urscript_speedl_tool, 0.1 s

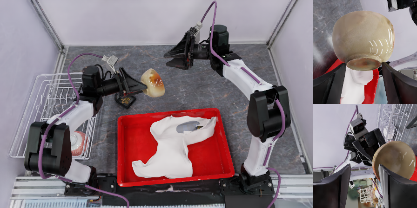R 25 668 566, -97 13 19, 14 99 4, 50. L -84 747 488, 89 17 41, 32 -89 -33, 59. Camera 957, -3 87 48, 100 3 0

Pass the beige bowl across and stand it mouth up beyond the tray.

speedl(in_tool([0.000, 0.000, 0.000, 0.01, 0.04, 0.04]), a=5) # right
rq_move(105) # right
speedl(in_tool([-0.002, 0.000, 0.008, -0.02, 0.00, -0.03]), a=5) # left
rq_move(198) # left
